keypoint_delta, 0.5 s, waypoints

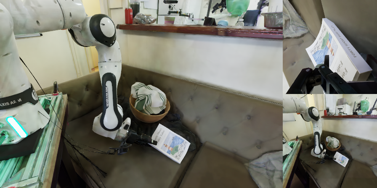R 63 625 536, 91 41 -4, -34 81 48, 67. Camera 391, 0 49 87, 100 1 0

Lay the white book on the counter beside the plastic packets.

R501500499484535522514465480
